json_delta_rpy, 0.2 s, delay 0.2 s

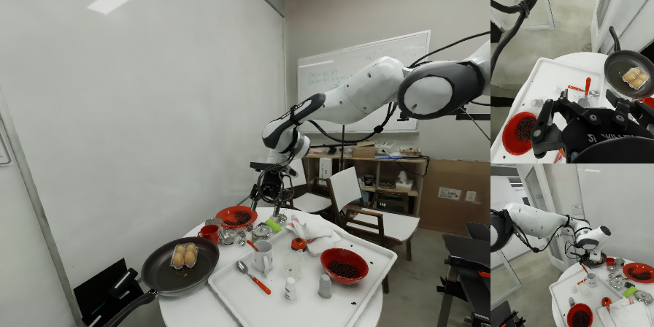R 733 -36 264, 2 61 -79, 100 -5 0, 88. Camera 402 563 636, 53 -81 -25, -84 -53 -7

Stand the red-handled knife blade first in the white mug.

{}
